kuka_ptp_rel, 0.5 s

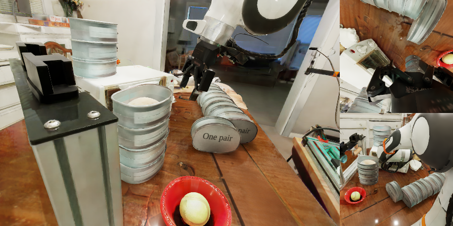R joints 0 3 5 -136 3 156 -39, 566 47 192, 26 4 -97, -62 77 -13, 88. Camera 443 549 363, 29 -85 -44, -92 -37 10

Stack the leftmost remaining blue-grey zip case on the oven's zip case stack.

PTP_REL {A1 3.04, A2 -3.63, A3 -3.70, A4 -5.46, A5 -1.89, A6 -7.61, A7 13.11}
